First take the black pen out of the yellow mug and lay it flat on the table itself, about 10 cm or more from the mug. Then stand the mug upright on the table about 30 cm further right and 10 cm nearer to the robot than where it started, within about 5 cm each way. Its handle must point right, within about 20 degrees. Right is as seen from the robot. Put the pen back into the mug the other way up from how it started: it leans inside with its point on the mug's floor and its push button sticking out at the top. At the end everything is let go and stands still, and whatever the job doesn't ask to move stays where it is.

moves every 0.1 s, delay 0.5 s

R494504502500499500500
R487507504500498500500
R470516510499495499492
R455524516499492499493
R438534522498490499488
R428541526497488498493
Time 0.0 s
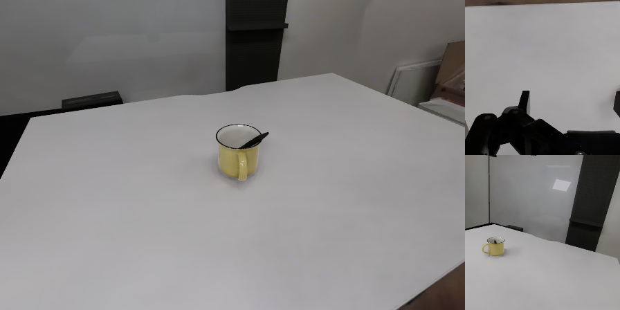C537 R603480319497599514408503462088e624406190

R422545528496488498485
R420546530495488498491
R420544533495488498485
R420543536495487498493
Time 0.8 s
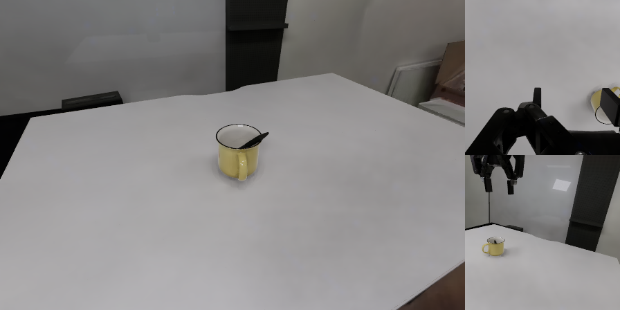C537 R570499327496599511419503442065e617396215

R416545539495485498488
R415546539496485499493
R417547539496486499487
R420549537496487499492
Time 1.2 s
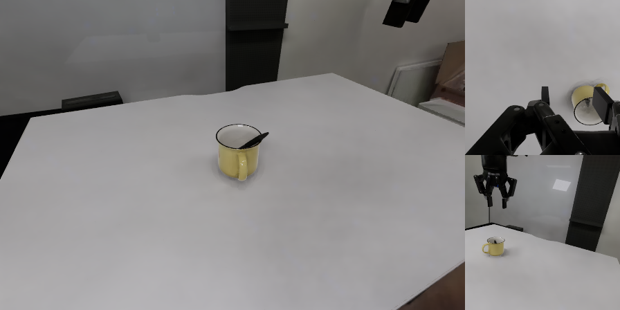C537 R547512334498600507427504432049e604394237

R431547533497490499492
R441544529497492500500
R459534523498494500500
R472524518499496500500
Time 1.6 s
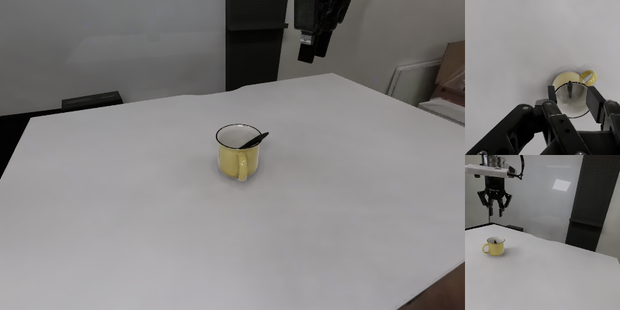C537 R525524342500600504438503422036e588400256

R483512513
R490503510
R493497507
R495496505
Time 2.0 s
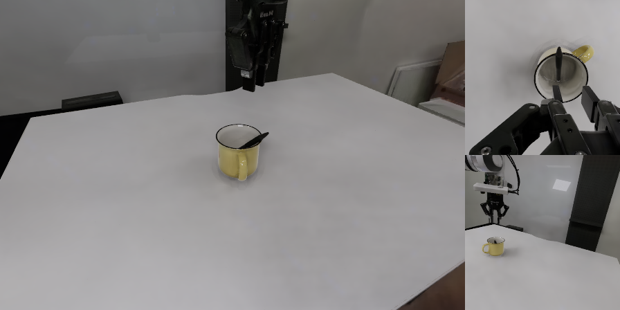C537 R509537347500600501444501417029e576409269

R496496504
R497497503
R497498503
R498499501
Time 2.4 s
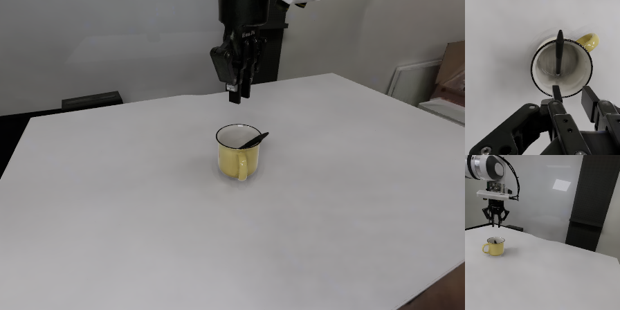C537 R504542350500600501445501416029e572415273

hold
hold
hold
hold
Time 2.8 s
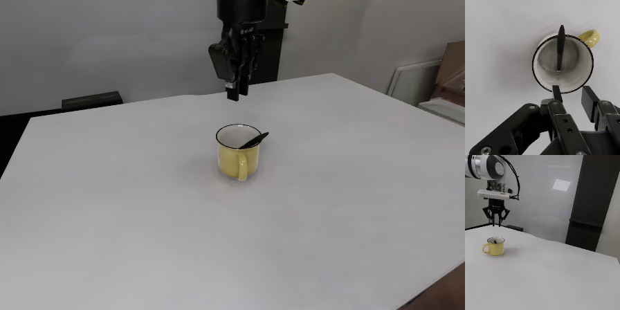C537 R503541351500600501446501416029e571415274

hold
hold
R503505498
R506511497500498500500
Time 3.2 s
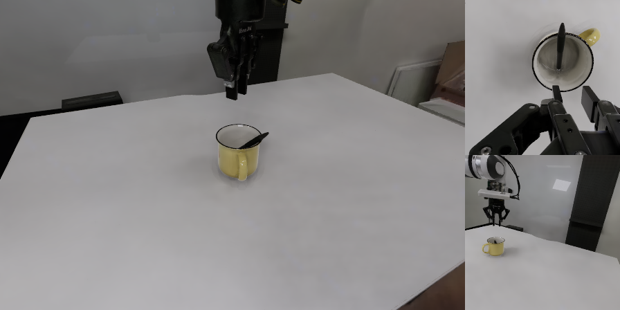C537 R503541351500600501446501416029e571415274

R512525494500496500500
R517538491500494500500
R518548491501495501500
R518552493502496501500
R513550496502497502500
R509546499502498502500
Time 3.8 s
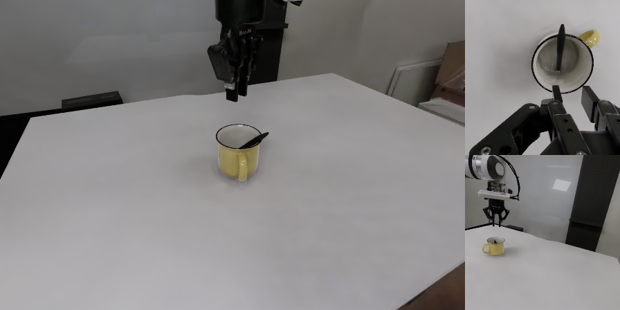C537 R504543350501600500448500415029e571416275

R506537502502499502494
R504529503502499501494
R503519504503500501494
R501511505503500501500
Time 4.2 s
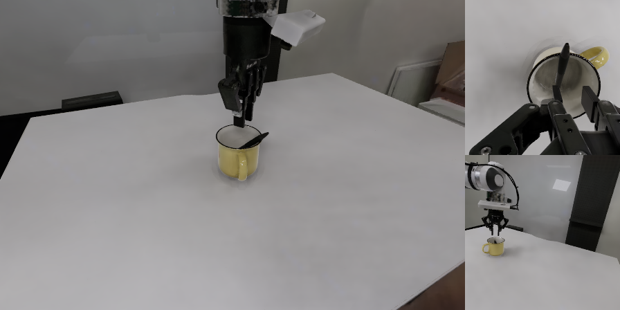C537 R507556348502600499451500413029e569419277

R501504506503500502500
R500501506503500501500
R501500506503500501500
R501500506
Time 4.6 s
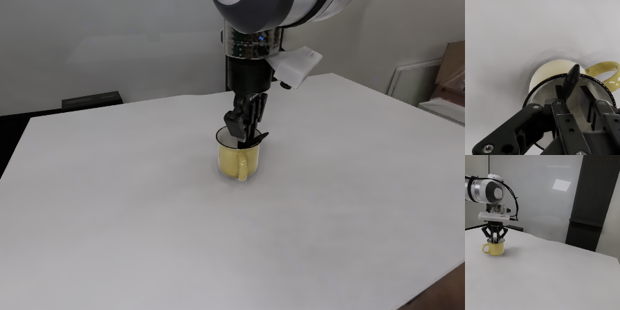C537 R509568346502600498452499412022e566425281

R501500505503500501480
R501500505503500501480
R502501504502500501483
R503501502501500501490
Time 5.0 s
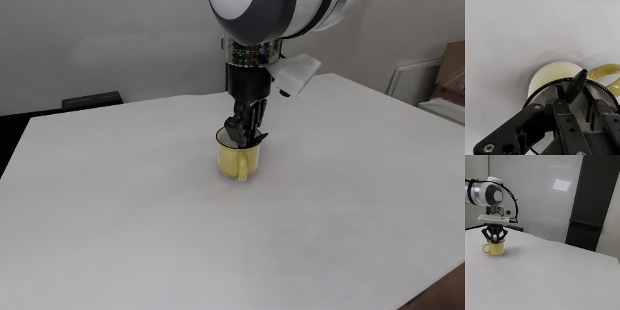C537 R509569346501600498452499412020e566426282

R503501501501501500490
R502501499500500500490
R501501498
R501501497
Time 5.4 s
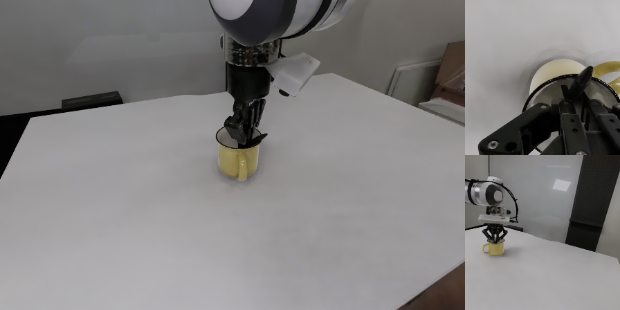C537 R508569347501600500453500412011e566426282

R501501497
R501501497
R502498497
R503494496
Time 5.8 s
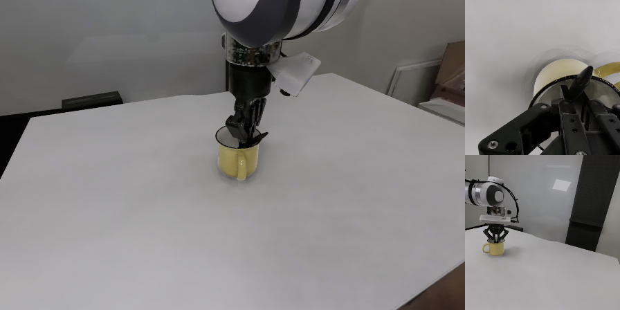C537 R509569349500600501453501412011e566426282

R505485495
R508477494
R512463491
R516451489
R518440487
R520433485
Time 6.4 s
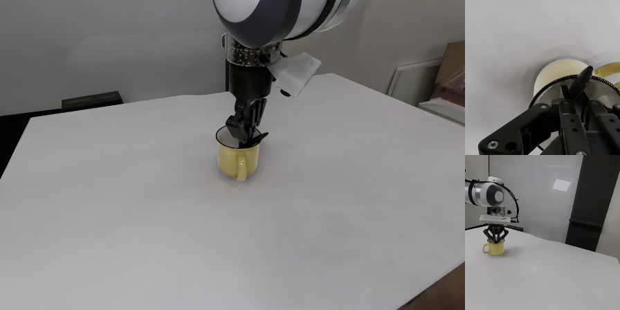C537 R509569348500600501453501412011e567425282

R517439486
R515448487
R511465488
R508478490
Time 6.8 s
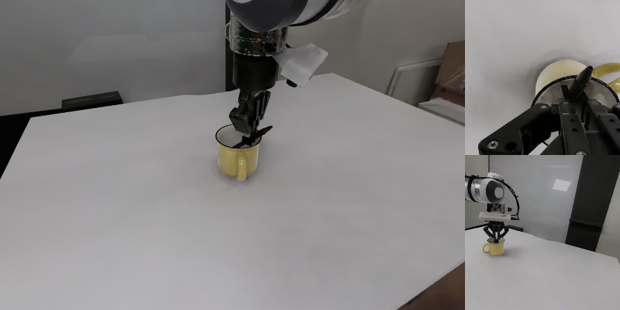C537 R511562348500600501452501412011e570420279

R505487491
R504491493
R503491495
R502490496
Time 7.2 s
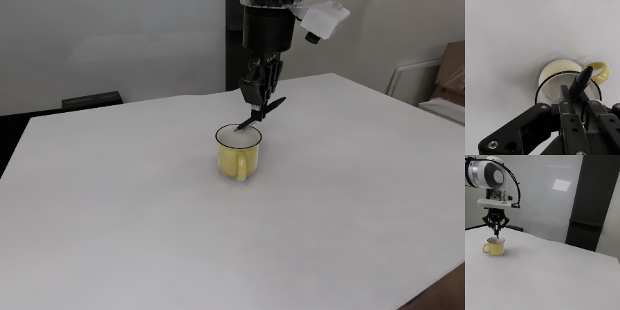C537 R514548346500600502452502412011e575413273

R502489497
R501491497
R500494498
R500498498
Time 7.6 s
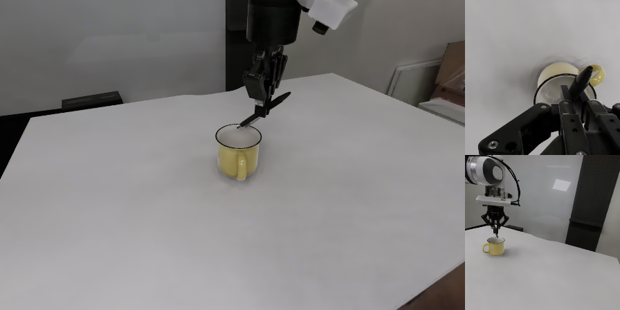C537 R515547345500600502452501412011e576411272

R500501498
R499503499
R499502499
R498502500
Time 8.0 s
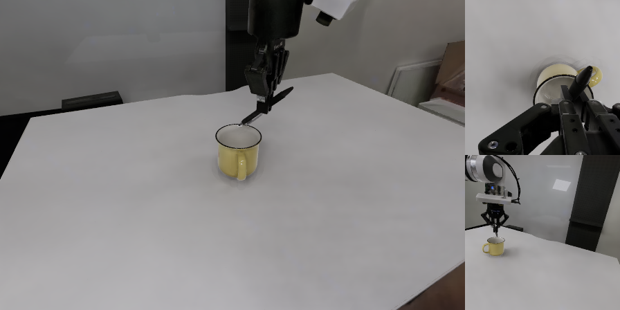C537 R516544345501600501453501412011e577410271

R498501501
R498501501
R498501502
R499501502
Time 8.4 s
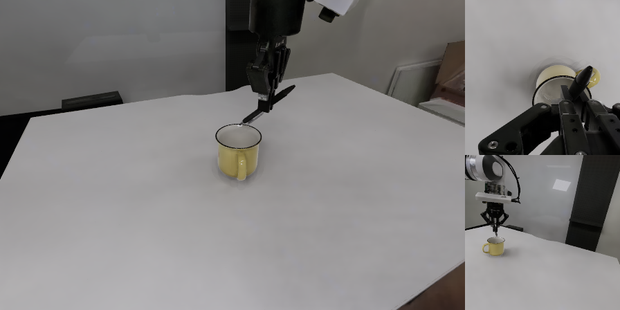C537 R516544344501600500453501412011e577410270

R499501502
R499501502
R499501502
R499501502
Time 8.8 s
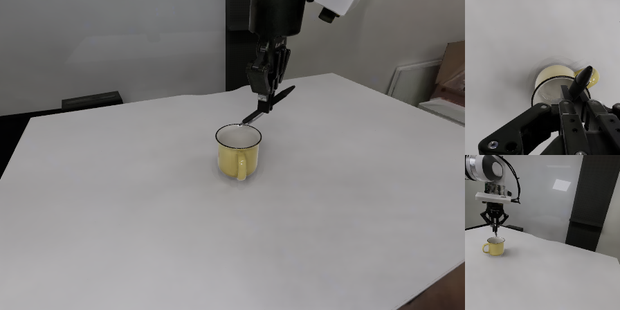C537 R516545344501600500453500412011e577410270

R499501502
R499501502
R498501502
R501502510502497505490
R504502519502494509490
R513505535503488517490
R516506533503489516490
R520508541504485520490
R515507532504487516490
R516513536504484519490
R512512528503488515490
R515518538504485520490
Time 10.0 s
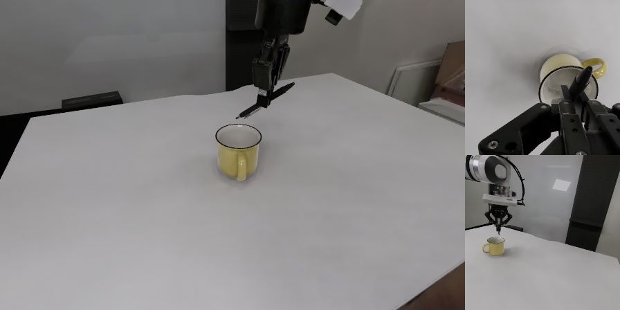C537 R517544350490599502459497409011e580410273

R509515531503488516490
R516526536504486519490
R523536540504485520490
R529546544504483523490
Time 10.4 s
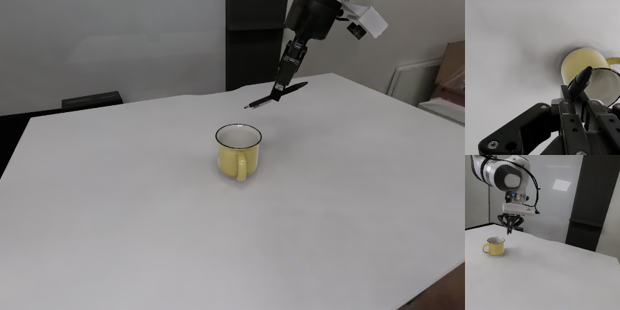C537 R524546361471596503473494404011e589412280

R534553547503483525490
R530555544502484525490
R524555541502485523490
R510551531501489517490
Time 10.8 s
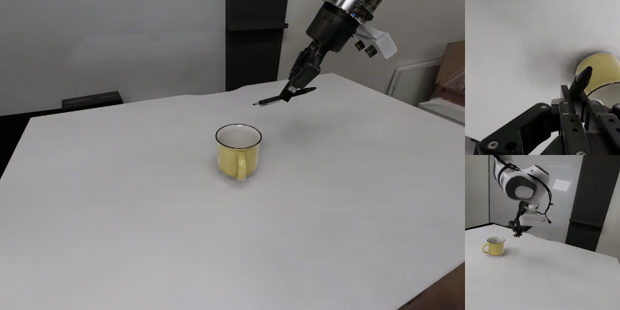C537 R532551371454589501489496401011e602421291

R500547521501492511490
R491538511500494506490
R488530505500495502490
R490520501499495500490
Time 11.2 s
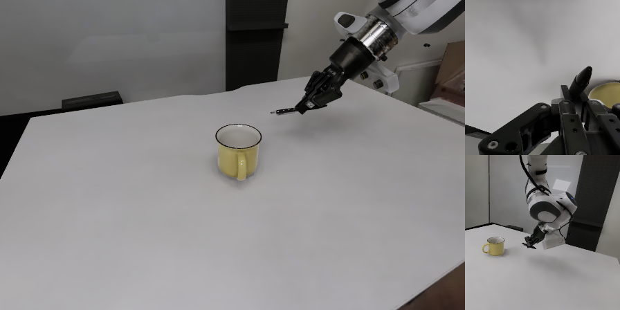C537 R546566382436576495505499400011e617438302

R493514500499496499490
R494509498499496499490
R495507497499496498490
R496507495499496498528
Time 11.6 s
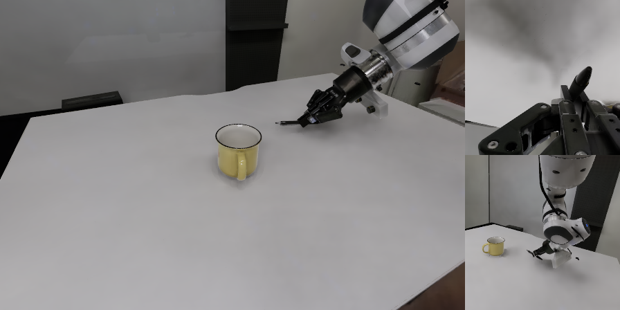C537 R548576388429570495509501400011e623452307

R496507495498496498528
R496508494498496498527
R496507495498496498517
R498507497498498498508
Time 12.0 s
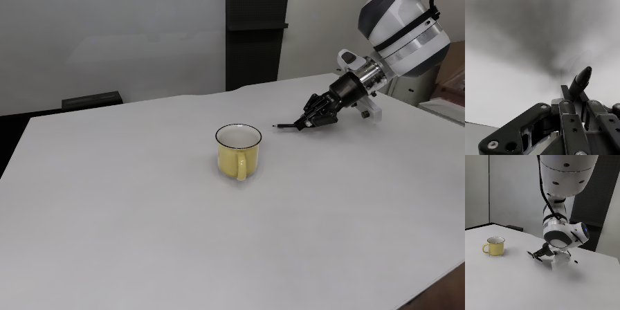C537 R547579389428569495509502400011e623456309

R500505499
R502502500
R502500500
R502499500
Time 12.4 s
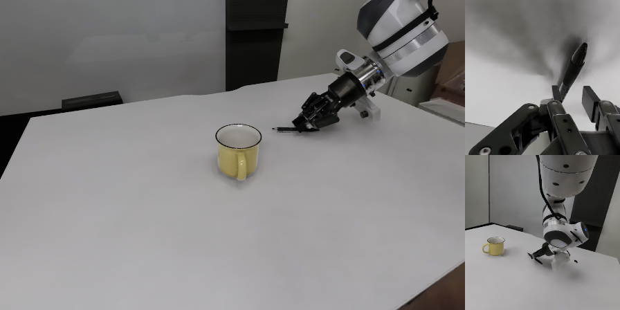C537 R546579388428569493511502401034e623457309

hold
hold
hold
hold
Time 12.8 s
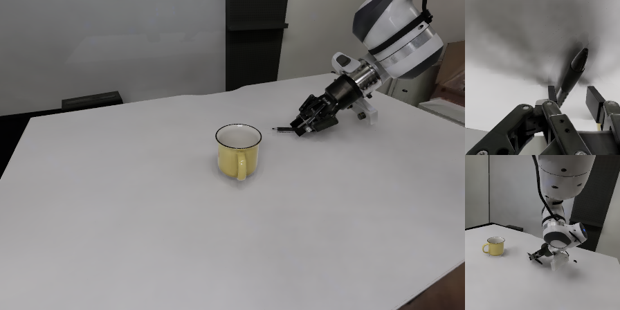C537 R546581388429570491513500401038e621458309

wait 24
R501493500
R502487501
R504471500500502500500
R505458498499504499500
R499449490494513495500
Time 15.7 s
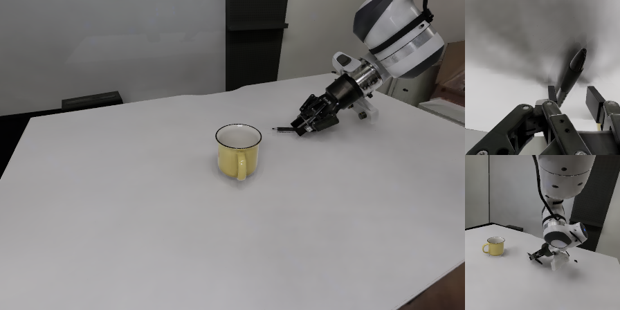C537 R546581388429570491512500401038e622457309

R492446482489521491500
R482450473485532486500
R475454465482539482500
R472458460480543479500
R473458458479545478500
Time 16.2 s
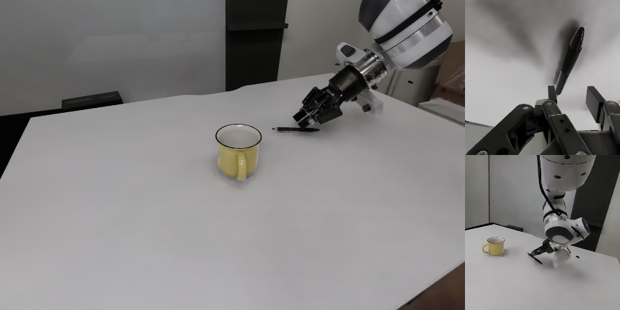C537 R547572388429570492509499400038e622449307

R476461461480545478500
R485469474487534484500
R486471477489533485500
R493481486492525489500
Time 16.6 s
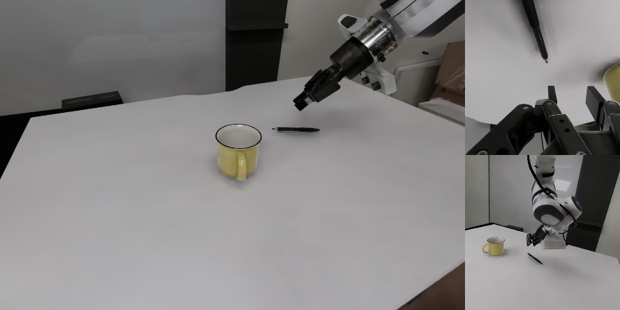C537 R539558381437578500475481405038e614432299

R489487484490528488500
R488491487492523490500
R480491481490526489500
R482492484492522491500
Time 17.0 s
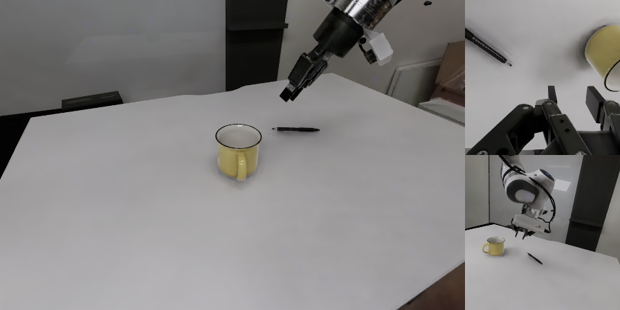C537 R530548370454589504439473425038e598417288

R476490478489526489500
R472489472486531487500
R474490475487528488500
R475490482490523490500
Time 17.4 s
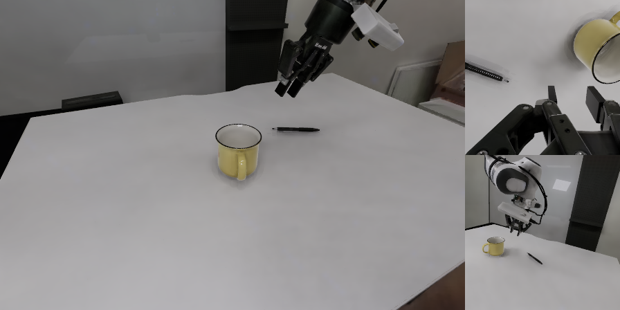C537 R527546364466594505420474446038e590412280

R483492494494514494500
R490495503497508496500
R494498507499504498500
R494498508
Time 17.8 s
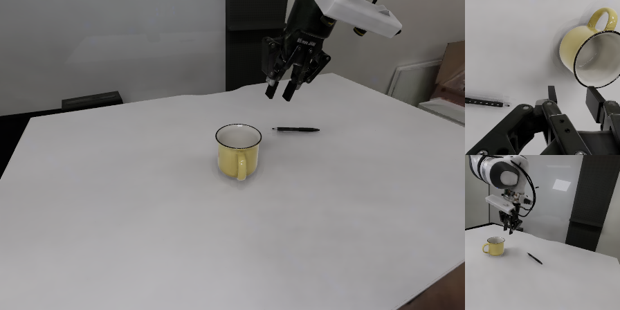C537 R522544357477597501407478470038e584410275

R493498507
R491498506
R491499505
R493501505
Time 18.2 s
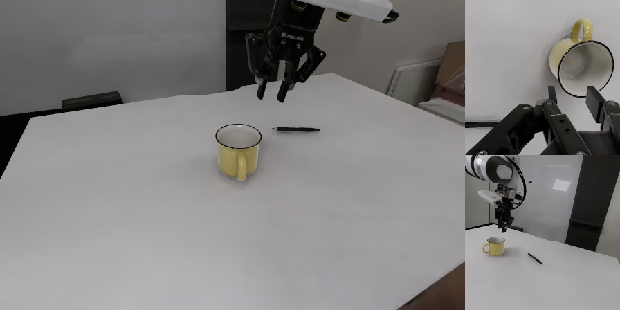C537 R519543352482598498403482486038e580409272

R496503504
R498505503
R500505502
R500503501
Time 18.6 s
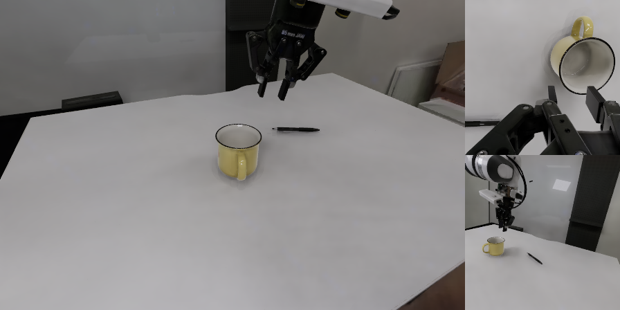C537 R518541353483599498402483488038e580409272

hold
hold
hold
hold
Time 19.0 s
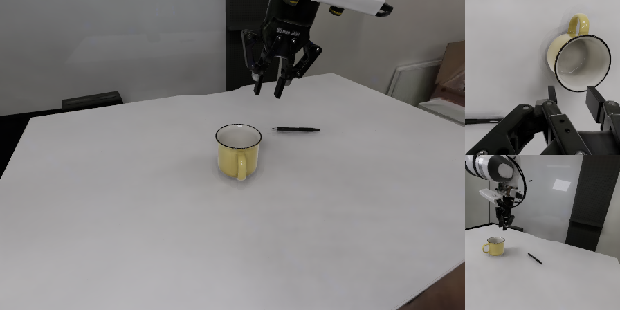C537 R517542354483599498402483487038e579410272

hold
hold
R501506498
R501512497
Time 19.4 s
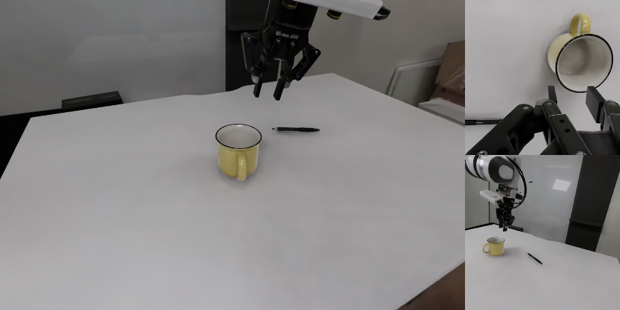C537 R517542354484599498402483488038e579411273

R500529495
R499545493
R496556493
R494562493
R493554495
R492545498
R492529502
R492518504501500503500
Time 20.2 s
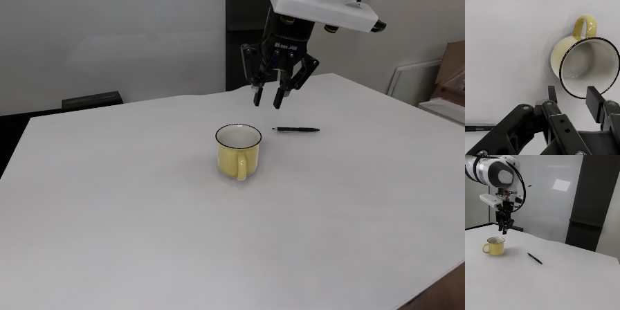C537 R517551353485599497402485488038e577414276

R492508505501500503500
R493504504501500503500
R494502503501500503500
R495502502501500503500
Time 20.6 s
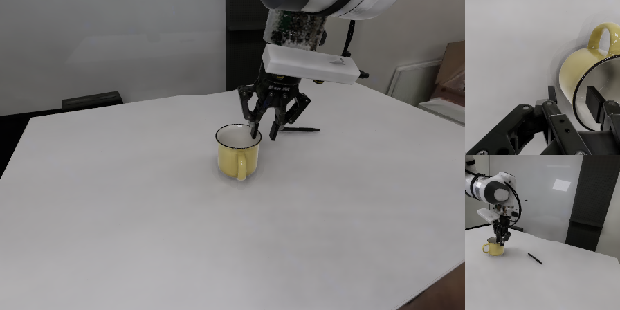C537 R517564350486599497402486488038e573420281

R495502501501500503462
R495502501501500503462
R497503501500500503466
R498503500500500502475
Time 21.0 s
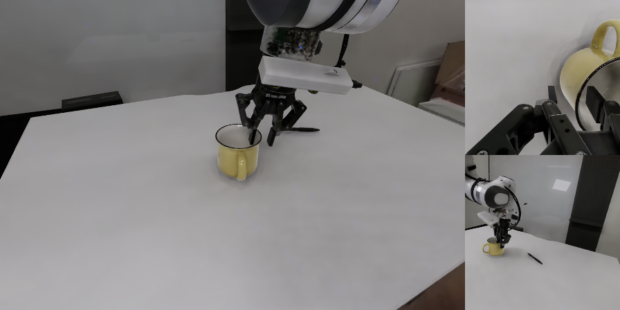C537 R516567351486599497402486488038e572422282

R500502501500500501485
R501501501500500500493
R501501501500500500493
R501501501500500500493
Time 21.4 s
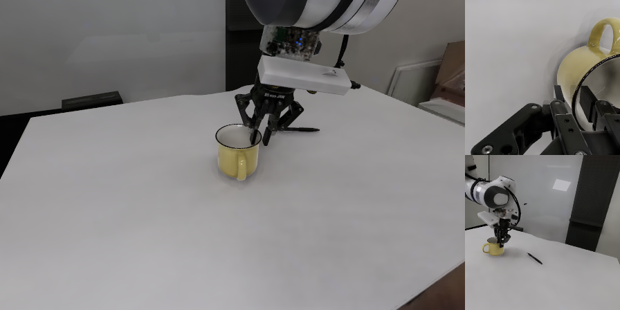C537 R515567351484599498402484488016e571422282

hold
hold
hold
hold
